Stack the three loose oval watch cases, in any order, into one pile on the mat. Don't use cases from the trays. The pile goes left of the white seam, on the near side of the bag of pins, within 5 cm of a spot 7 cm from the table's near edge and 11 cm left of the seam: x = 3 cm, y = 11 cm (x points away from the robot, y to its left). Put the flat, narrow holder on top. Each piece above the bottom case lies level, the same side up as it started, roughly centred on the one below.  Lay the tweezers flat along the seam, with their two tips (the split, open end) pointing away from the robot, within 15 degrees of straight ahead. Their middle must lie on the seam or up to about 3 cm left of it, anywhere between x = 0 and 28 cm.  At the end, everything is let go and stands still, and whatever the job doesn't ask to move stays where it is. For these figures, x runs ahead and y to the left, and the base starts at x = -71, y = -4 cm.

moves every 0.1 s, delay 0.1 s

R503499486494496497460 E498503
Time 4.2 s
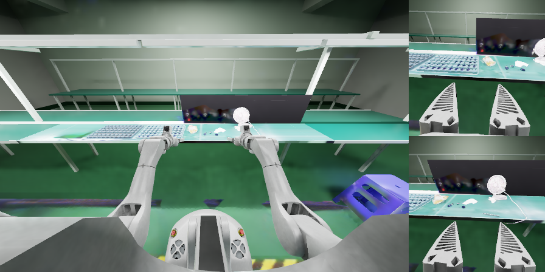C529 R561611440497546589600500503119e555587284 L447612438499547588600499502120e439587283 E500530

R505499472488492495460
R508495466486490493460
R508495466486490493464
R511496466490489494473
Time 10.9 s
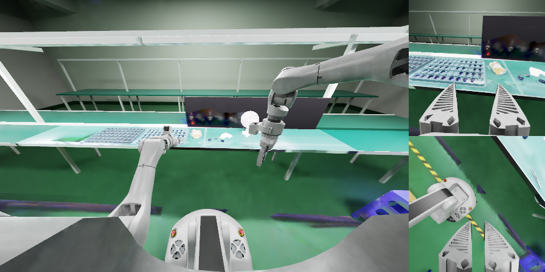C530 R572613374500600500567500574038e608506313 L442618444499547588600499502120e435593288 E500530

B521505504
B522505503
B522505503
B522505503
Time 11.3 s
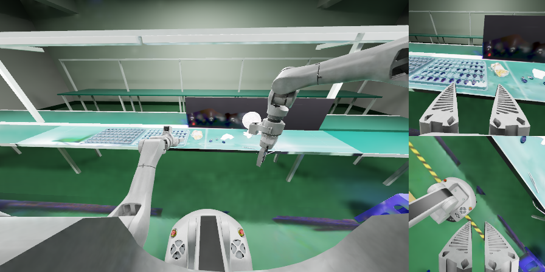C530 R577610373500600500565500576038e615504313 L445616438496547588600499505120e443591282 E500530

B522505504
B522505504
B522504504
B522504504
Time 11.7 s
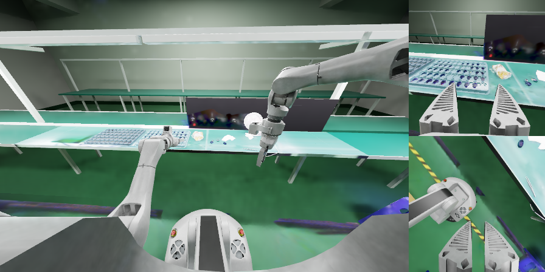C530 R578611373500600500567500575038e615504312 L448616442498547588600499503120e442591286 E500530

B522504504
B522505503
B522505504
B522505504
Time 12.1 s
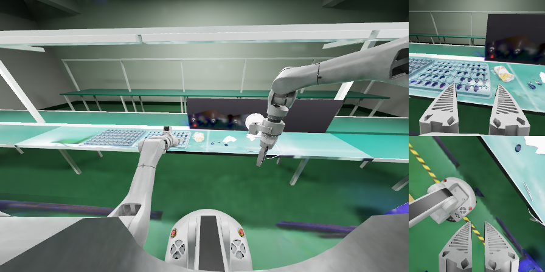C530 R572613368500600500568500574038e608507307 L443618438499547588600499501120e435594282 E500530

B522505504
B522505503
B522505503
B521505504
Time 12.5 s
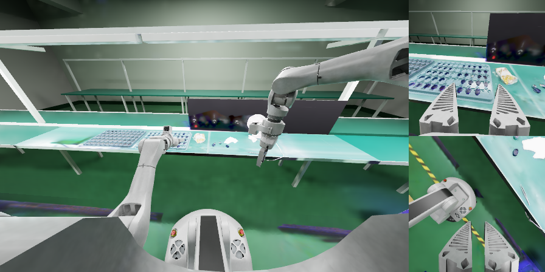C530 R576611370500600500568500574038e612505308 L447616440499547588600499501120e439592284 E500530

B521505504
B521505504
B522505503
B522505503
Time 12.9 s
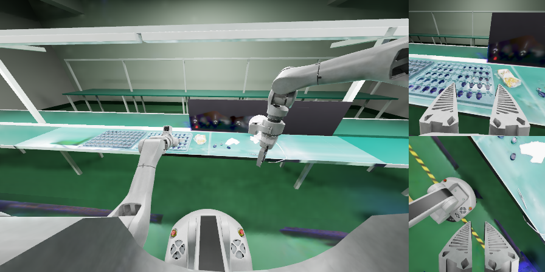C529 R573611372500600500568500574038e609504311 L444616442499547588600499501120e436591287 E500530

B522505504
B522505504
B522505504
B522505503
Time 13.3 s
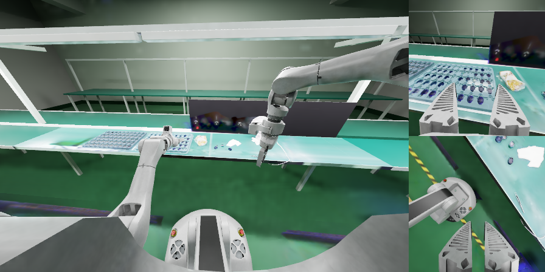C530 R574609369500600500567500574038e611503308 L444614438498547588600499502120e437590282 E500530

B522505503
B522505504
B522505504
B522505504
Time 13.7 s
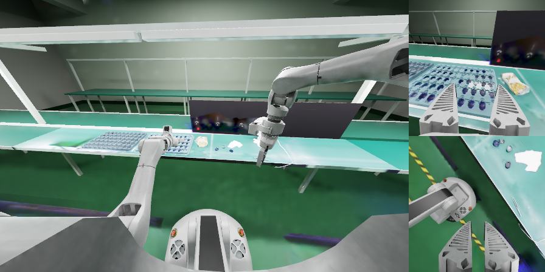C530 R579613371500600500567500574038e616506310 L450618441499547588600499502120e442593285 E500530

B522504504
B522504503
B522504503
B522505503
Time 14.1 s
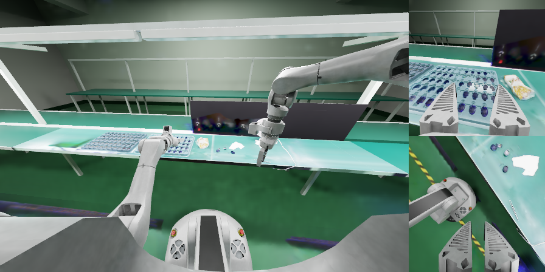C530 R573610373500600500567500574038e610503312 L443615442498547588600499502120e437590286 E500530

B522505504
B522505504
B522505504
B522505504
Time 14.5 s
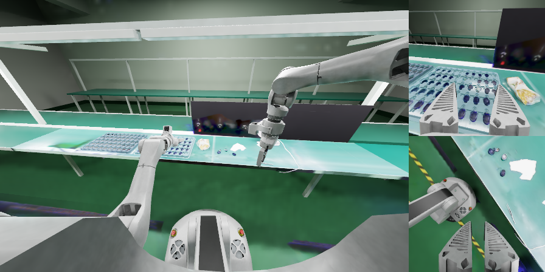C529 R577609375500600500567500574038e613503313 L447614445499547588600499502120e440590289 E500530

B522505504
B522505503
B522505503
B522505503
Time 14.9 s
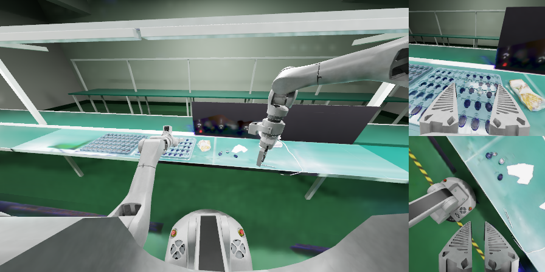C530 R575611372500600500567500574038e612505311 L445617441499547588600499502120e438592286 E500530

B522505504
B522505504
B522505504
B521504504
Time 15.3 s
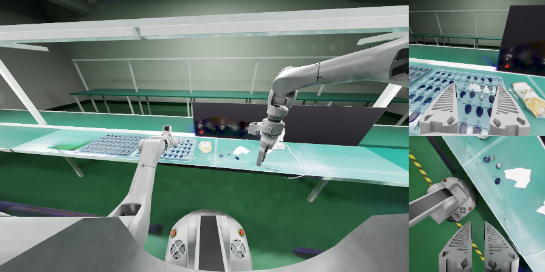C530 R570612373500600500568500574038e607506312 L441618444499547588600499501120e433593288 E500530

B521504503
B521504503
B522505504
B522505504
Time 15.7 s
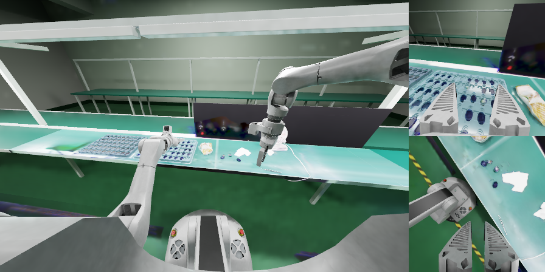C530 R575612370500600500567500574038e612505309 L445617439498547588600499503120e439592283 E500530

B522505504
B522505504
B522505503
B522505503
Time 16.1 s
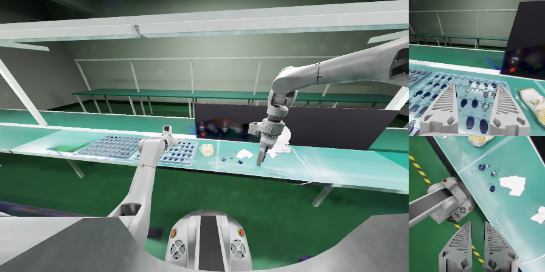C530 R575612371500600500568500574038e611506309 L446617441499547588600499501120e438593285 E500530

B522505503
B522505504
B522505504
B522504504
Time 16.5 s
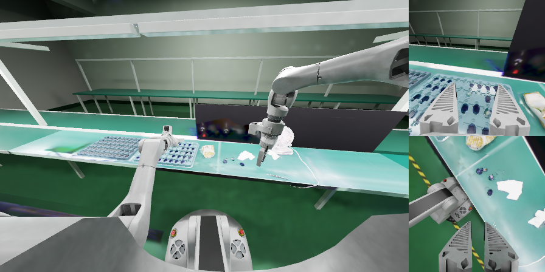C529 R575611373500600500568500574038e611504312 L446616444499547588600499501120e438591288 E500530

B522504503
B522504503
B522505504
B522505504
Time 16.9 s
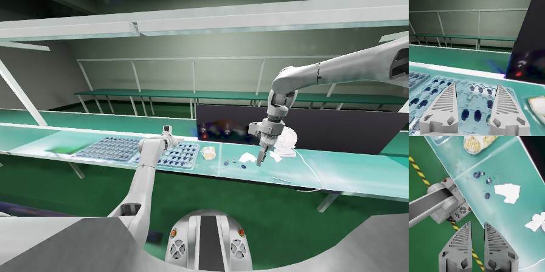C530 R573612370500600500568500573038e609505309 L444617441499547588600499501120e435592285 E500530

B522505504
B522505504
B522505504
B522505503
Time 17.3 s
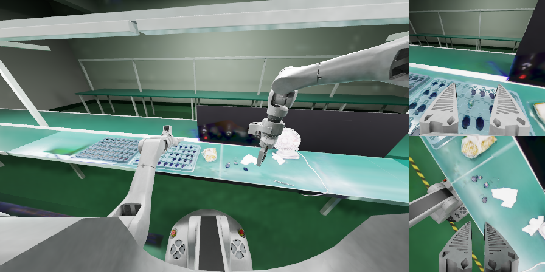C530 R574611370500600500568500573038e610505309 L445616442500547588600499501120e436592286 E500530

B522505503
B522504504
B522504504
B522504504
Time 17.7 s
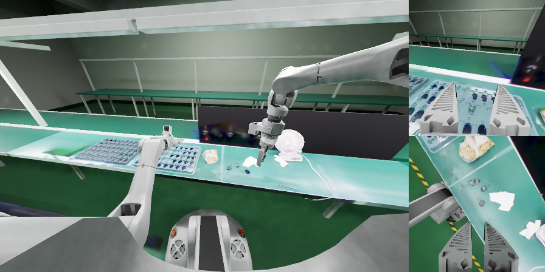C530 R575610371500600500567500575038e611503310 L444615440498547588600499503120e438590284 E500530

B522505503
B522505503
B517504502
B512503502
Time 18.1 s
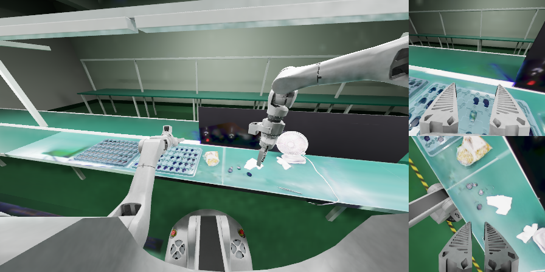C530 R576610371500600500567500574038e613504310 L446616441498547588600499502120e440591284 E500530

B508502501
hold
hold
hold
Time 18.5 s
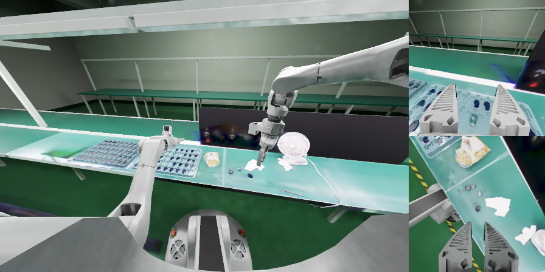C529 R573608369500600500568500574038e608502308 L443614439499547588600499502120e435589284 E500530

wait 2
R494506506
R488511511
R486523510
R489533507e486507512
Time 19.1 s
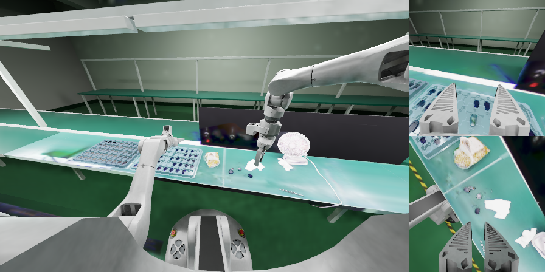C529 R570612372501600501568499574038e606503311 L443614439499547588600499502120e435589284 E500530

R493527503e488501509
R495522505
R496521506
R498524500499501500500
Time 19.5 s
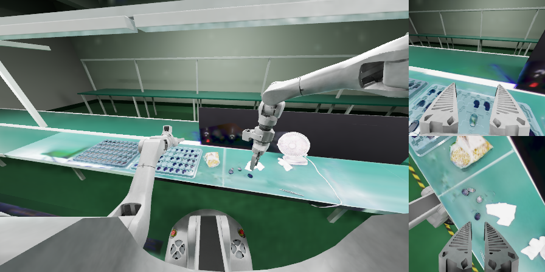C529 R567623374500600501567499574038e603506314 L443614439499547588600499502120e435589284 E500530

R498520499
R498517499
R498514500e495501503
R498511500e495498503
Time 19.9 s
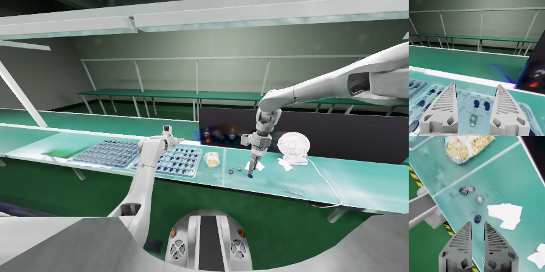C529 R567630373500600499568500573038e601509315 L443614439499547588600499502120e435589284 E500530

R498506503
R499505503
R500507500
R500509499
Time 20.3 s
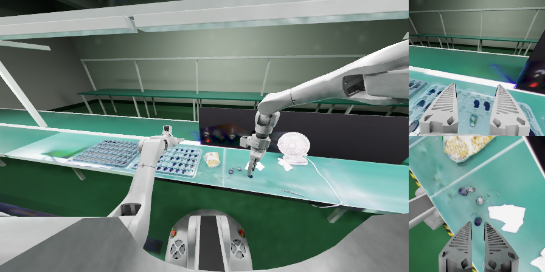C529 R567632374500600500568500573038e600509316 L443614439499547588600499502120e435589284 E500530

R500509499
R500506499
R500503499
R501502499
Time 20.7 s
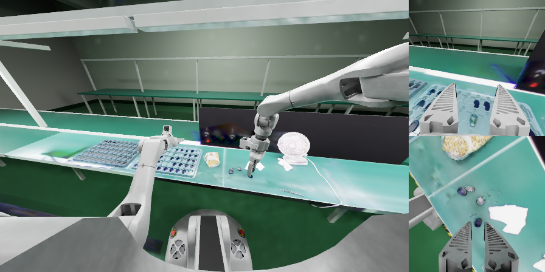C529 R567634374500600500568500573038e600510316 L443613439499547588600499502120e435589284 E500530

R501502499
hold
hold
hold
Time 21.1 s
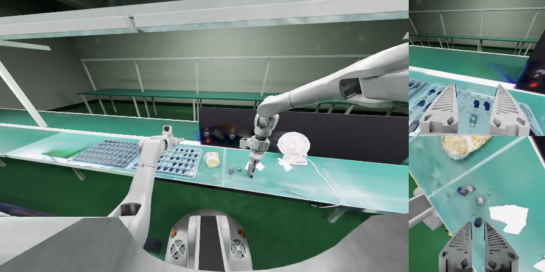C529 R567634374500600500568500573038e600511316 L443613439499547588600499502120e435589284 E500530

hold
R500502500
R501504500500501500500
R501506500
R500506500
R500504500
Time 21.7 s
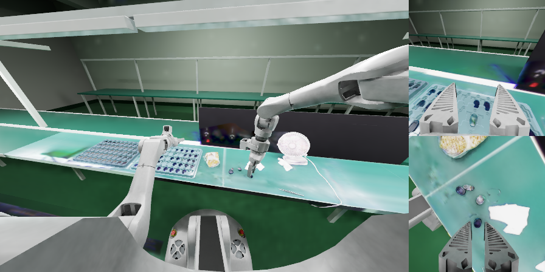C529 R567636374500600500569500573038e600511316 L443613439499547588600499502120e435589284 E500530

R499503500
R499503500
R500504500
R499503500
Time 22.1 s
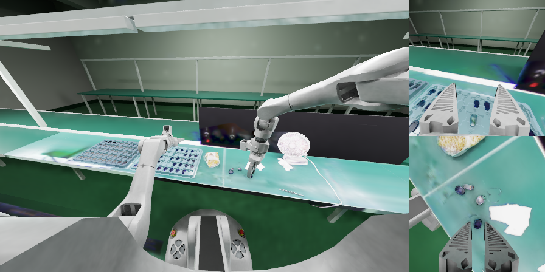C529 R567638374500600500569500573038e600512316 L443613439499547588600499502120e435589284 E500530

R500503500
R500503500
R500503500
R500503500
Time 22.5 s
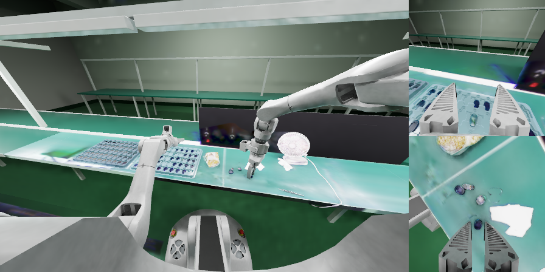C529 R567639374500600500569500573038e600513316 L443613439499547588600499502120e435589284 E500530

R500503501
R500500500
hold
R500499500
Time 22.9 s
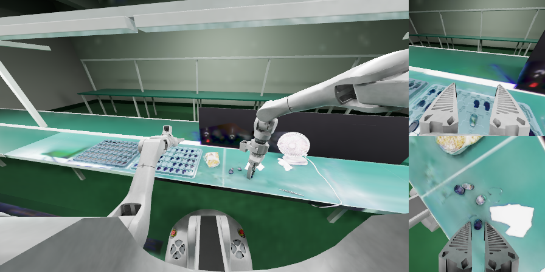C529 R567639374500600500569500573039e600513316 L443613439499547588600499502120e435589284 E500530

R500498500
R500497500
R500498500
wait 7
R501499500500500500461
R501499500500500500461
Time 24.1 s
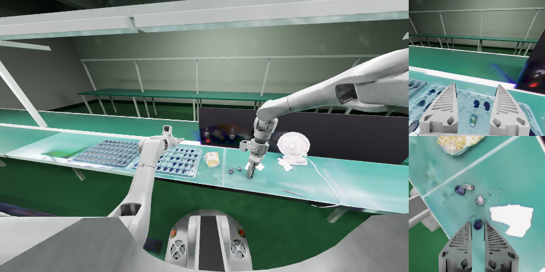C529 R567638374500600500569500573022e600513316 L443613439499547588600499502120e435589284 E500530

R500499500500500500479
R500500500500500500479
R500494500500500500479
R500488500
R493488501500492500490
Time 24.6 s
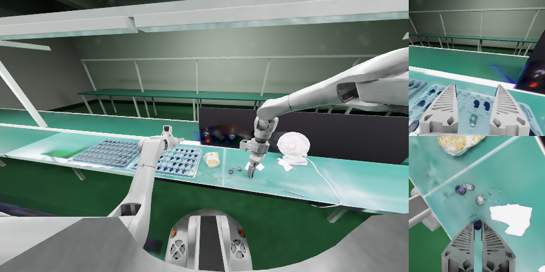C529 R567636374500600500569500573022e599511316 L443613439499547588600499502120e435589284 E500530

R486491502500484500490
R474493503500480501490
R468493504501479501490
R466495504501479501490
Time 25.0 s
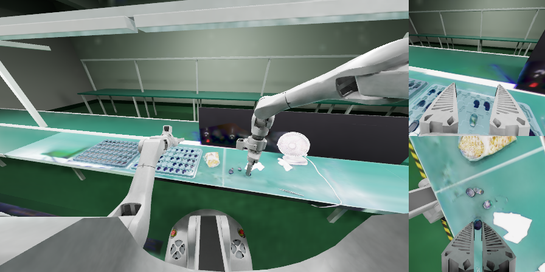C529 R560633374501600500548500588022e596508318 L443613439499547588600499502120e435589284 E500530

R466496503500480501490
R466496502500479500490
R466497502500479500490
R466497502500479501490e486500507
